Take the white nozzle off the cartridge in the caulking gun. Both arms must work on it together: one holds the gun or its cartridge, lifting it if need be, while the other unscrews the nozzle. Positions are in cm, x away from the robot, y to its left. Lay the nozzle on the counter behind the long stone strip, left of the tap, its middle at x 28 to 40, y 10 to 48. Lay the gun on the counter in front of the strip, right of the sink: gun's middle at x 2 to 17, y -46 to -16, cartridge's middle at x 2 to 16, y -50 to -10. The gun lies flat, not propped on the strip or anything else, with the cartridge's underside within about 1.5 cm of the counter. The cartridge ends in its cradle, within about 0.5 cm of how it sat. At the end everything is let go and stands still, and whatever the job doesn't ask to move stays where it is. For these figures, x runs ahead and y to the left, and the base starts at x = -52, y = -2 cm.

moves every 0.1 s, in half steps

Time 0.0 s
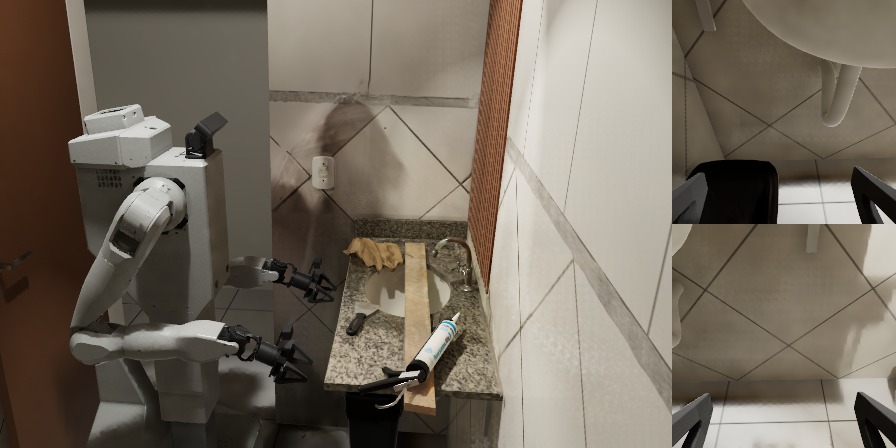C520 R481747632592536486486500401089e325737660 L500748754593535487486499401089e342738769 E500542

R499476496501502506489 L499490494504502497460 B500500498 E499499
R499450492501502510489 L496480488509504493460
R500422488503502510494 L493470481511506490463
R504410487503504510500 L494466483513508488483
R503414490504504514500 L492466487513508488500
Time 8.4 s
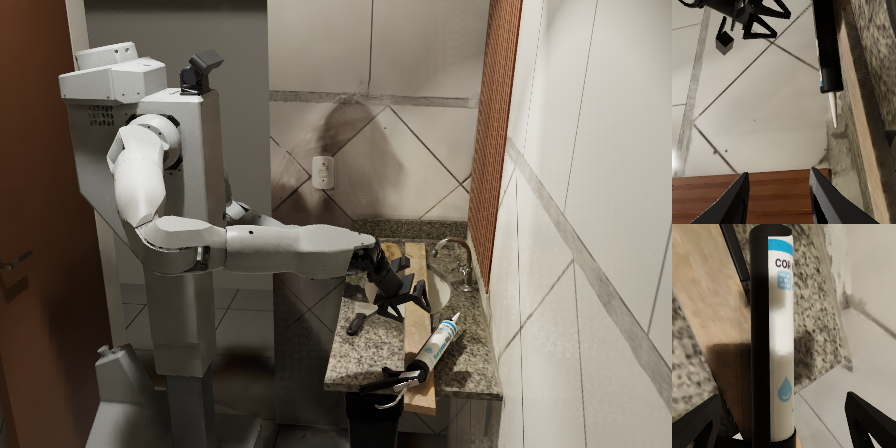C520 R548683591559580512576450459077e411629562 L515688676556489418520598500037e405695795 E500542

R517536490506498511500
R526556486506500515500
R529564492506500515500
R526556496506498511500
R526552498505498505500
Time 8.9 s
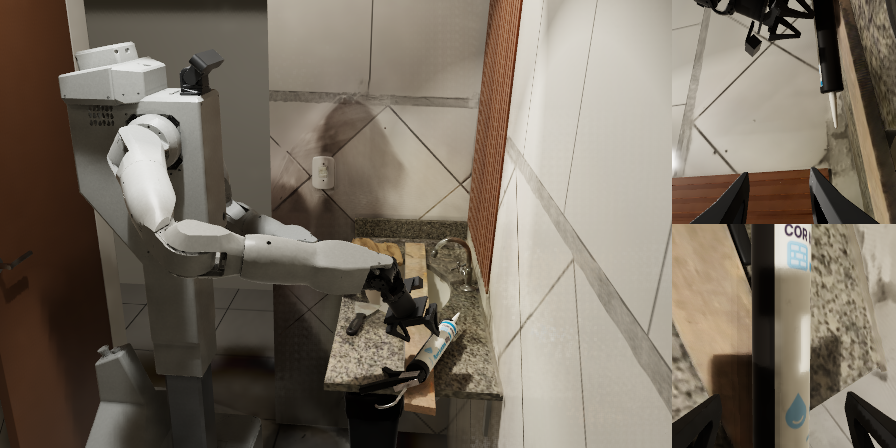C520 R553696588550585516581460458077e419633568 L515688676556489418520598500037e405695795 E500542

R525556493503500504500
R521554489503500504495
R514548496501500504495
R508532501500500502490
R506520499500500500494
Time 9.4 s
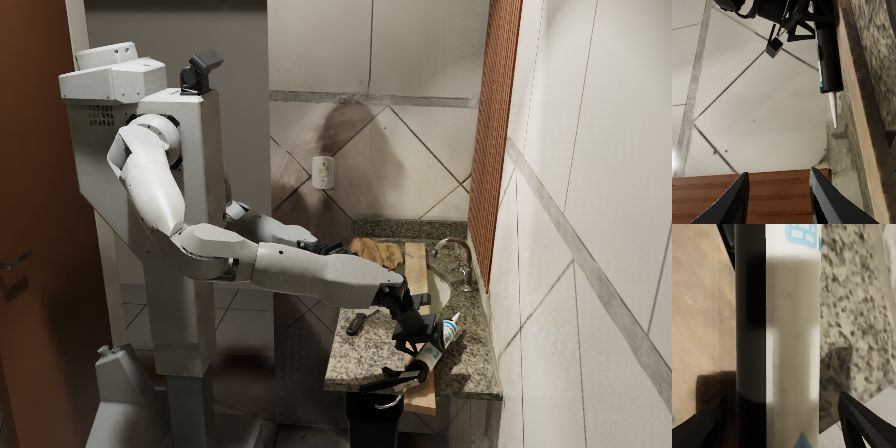C520 R558706586548586517582462457067e425637573 L515688676556489418520598500037e405695795 E500542

R506510499500500500493
R502506498
R500502500500498500460
R500500500500498500460
R502498498500500500460e499508504
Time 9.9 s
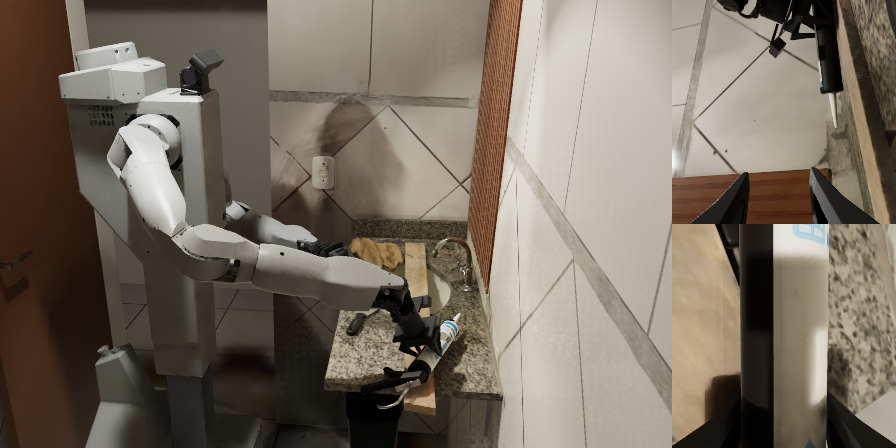C520 R558707586548586517582462457049e425638573 L515688676556489418520598500037e405695795 E500542

R500498498500500500460e501508506
R500496500500500500460
R496486501
R496472499
R495444505500496498490
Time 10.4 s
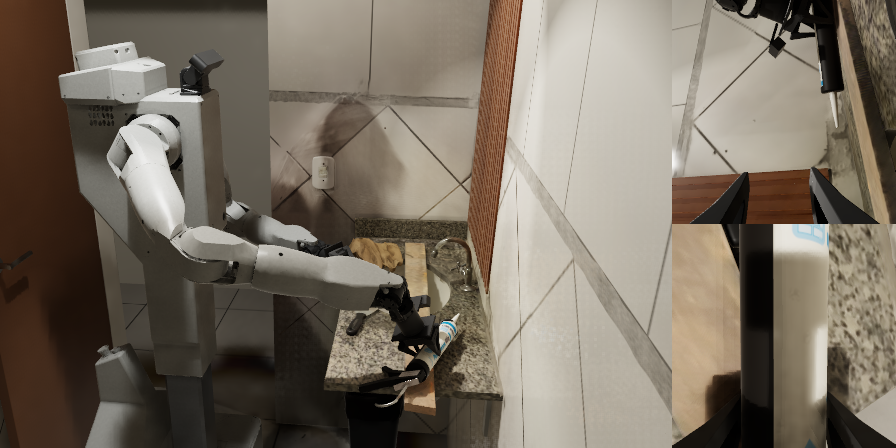C520 R556707587546587517583464458049e424638573 L515688676556489418520598500037e405695795 E500542

R495420507499492496490
R502406516498480488490
R511400523497472480490
R511420533499466478490
R507442539499466480490
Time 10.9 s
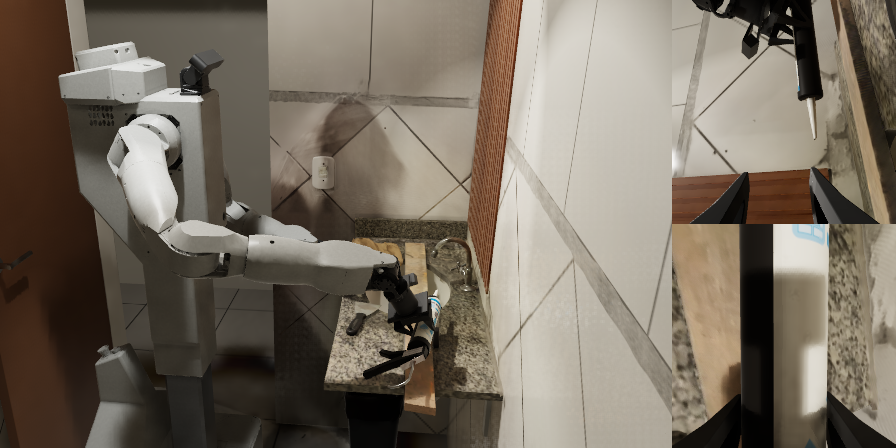C520 R554694594548584526587457477049e421634568 L515688676556489418520598500037e405695795 E500542

R507458537500466482490
R507460539500466482490
R509458537500466482490
R511454539499466480490
R513452539499466480490
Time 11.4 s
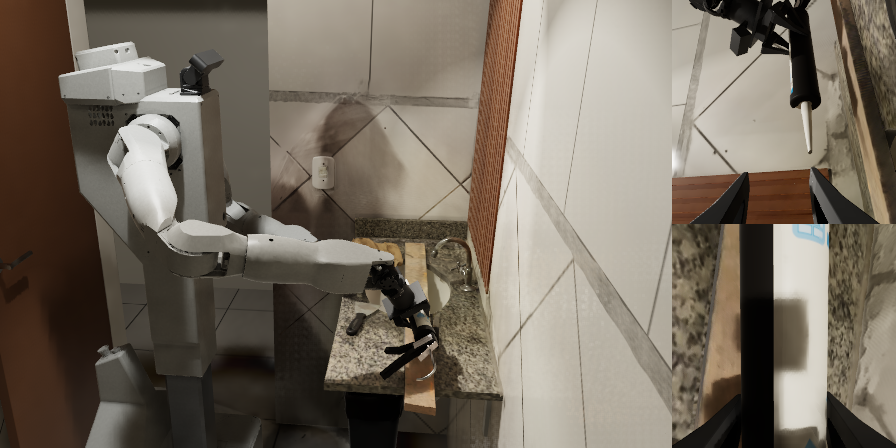C520 R552692604547579540585447505049e420633568 L515688676556489418520598500037e405695795 E500542

R514452541499466480490
R512452543499466480490e509502507
R512452545501466480490e509504509
R511456553503466479490
R509462551504468481490
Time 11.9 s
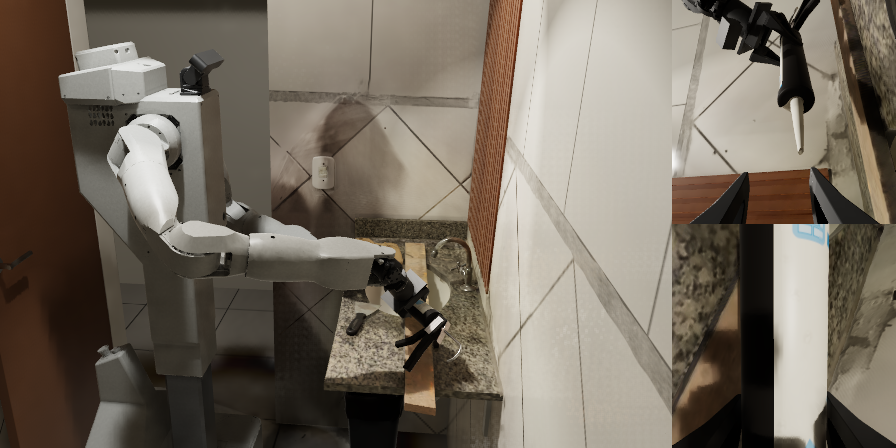C520 R551688613542575552572438531049e421634569 L515688676556489418520598500037e405695795 E500542

R513466533502480488490
R513464524503484490490
R515458522502484488490
R515456522504486487490
R515458522504488487490
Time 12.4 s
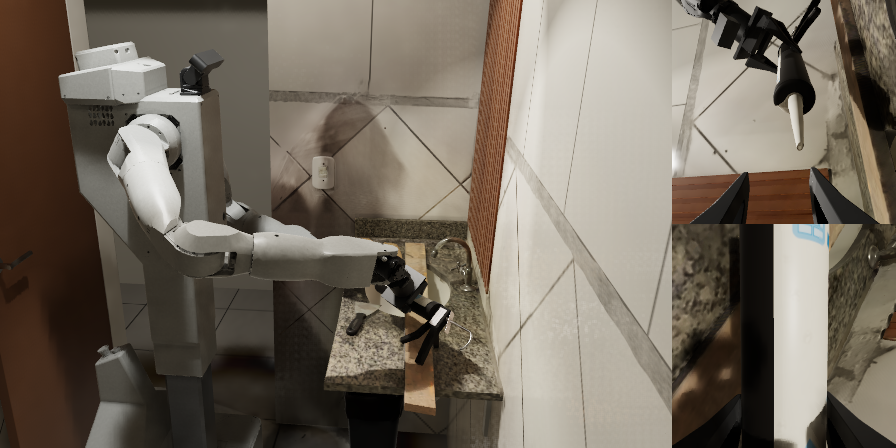C520 R551687618538573557563435542049e423634570 L515688676556489418520598500037e405695795 E500542

R515462518505490489490
R515464518503490490490
R515462518503488490490
R515462520505488489490
R516462516507494491490
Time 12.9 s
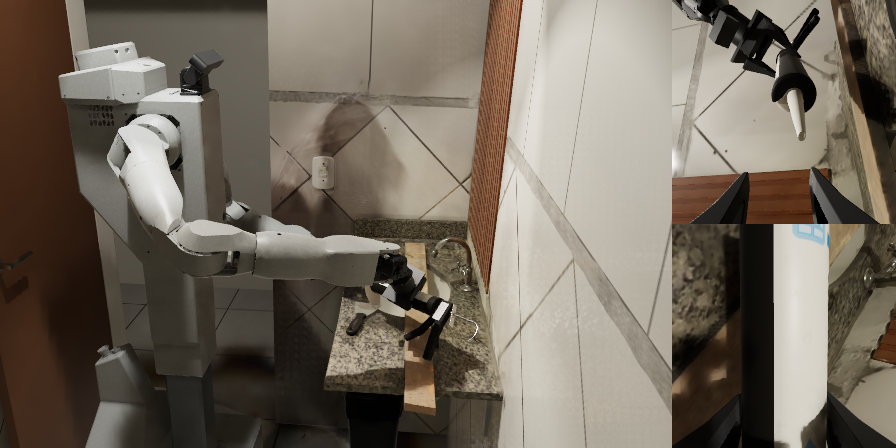C520 R550686621535572560557433548049e425634571 L515688676556489418520598500037e405695795 E500542

R515464510505500493490
R515466504505500493490
R515466504505500493490
R513464504505500493490
R513466504505500495490
R511470505
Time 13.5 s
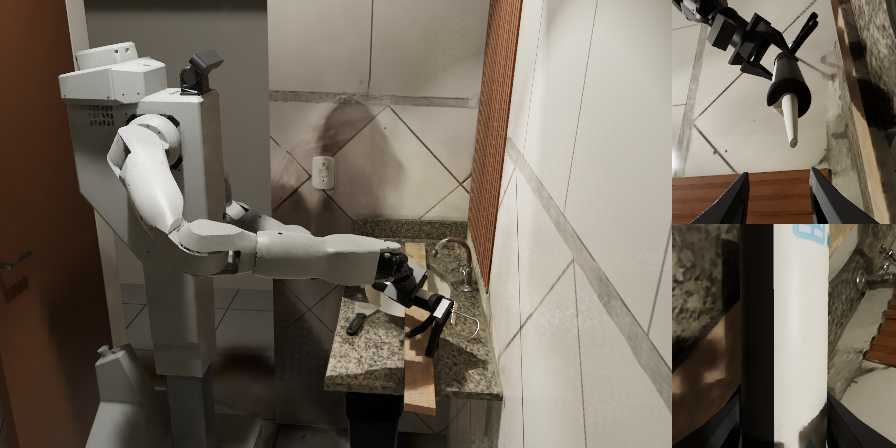C520 R551684622536571561555431547049e425634572 L515688676556489418520598500037e405695795 E500542

R508476503
R504488501
hold
hold
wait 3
R493500509 L505496491
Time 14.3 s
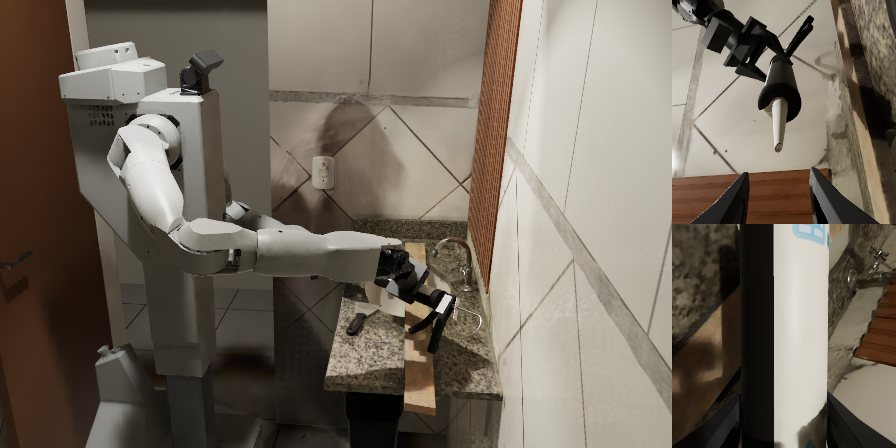C520 R552682622536570562555430546049e425634571 L515688676556489418520598500037e405695795 E500542

R488502518 L510494483
R480502529 L516492472
R476502534 L521486465
R477502525 L522486467
R480504517 L520488471
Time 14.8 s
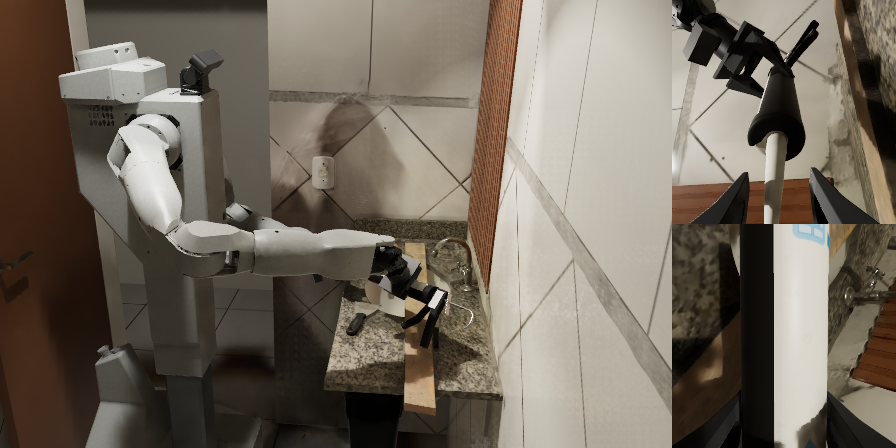C520 R548682631536569563554430546049e424635571 L518687669555489417520598500037e409696789 E500542

R485502510 L515492480
R489500508 L512494486
R492498503 L507494493500498500491
R496498501 L505496495500498500491
R497500496 L502496498500498500467
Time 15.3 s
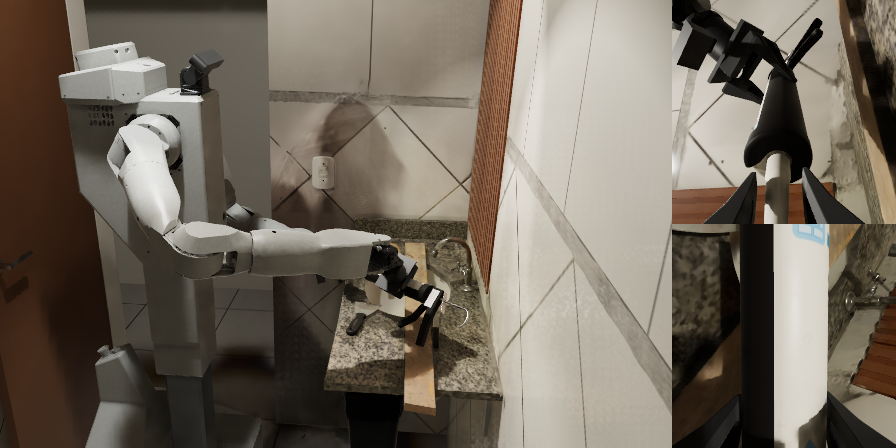C520 R546683633536569563554430546049e422635570 L520686667556489418520598500021e411696787 E500542

R497500496 L502498500500498500472
R497498496 L502498500500500500487
R497498496 L502496500500500500487
L502496500500500500487
L502496502489502520490
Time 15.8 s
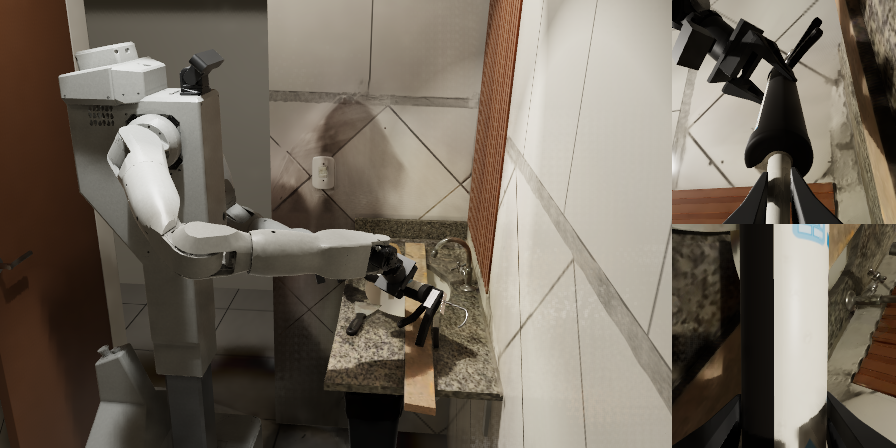C520 R546683632536569562555430546049e422635570 L520686666555489418518598499014e410696786 E500542

L502496500475504538490
L500496500461506554490
L498498498456508563490
L496498499455508567490
L498498498456506565490
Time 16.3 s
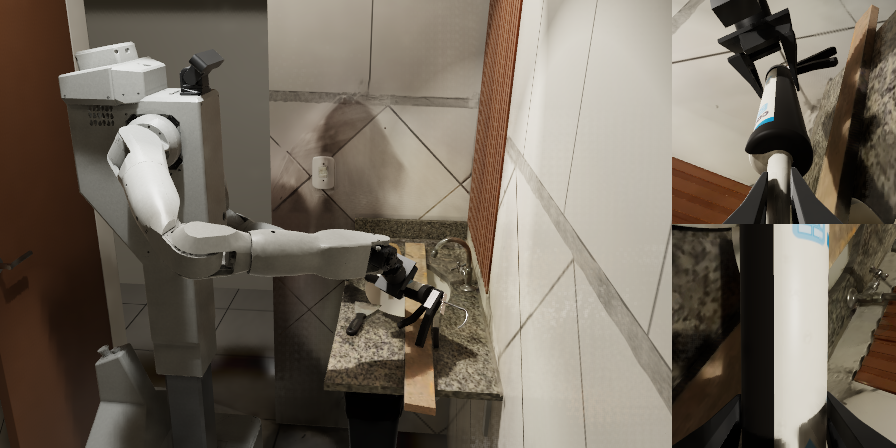C520 R546683632537570562555430546049e422635570 L520686666555489417467588466014e404699777 E500542

R498496502 L498498500456506565490
L498500500454508565490
R501496504 L500500500455506567490
R502496502 L500500498457506566490
R503496504 L500502498457506566490
